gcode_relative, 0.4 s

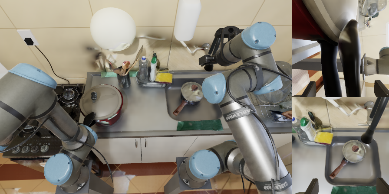R 374 -358 634, 49 2 -87, 3 -100 -1, 88. L 240 283 278, -6 -92 -38, -12 -37 92, 87. Camera -162 -42 1219, 54 -3 -84, -3 -100 1

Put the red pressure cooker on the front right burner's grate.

T2 G91 G1 X-1.4 Y-21.1 Z-3.4 A-7.2 B-5.9 C-3.1 S87.2
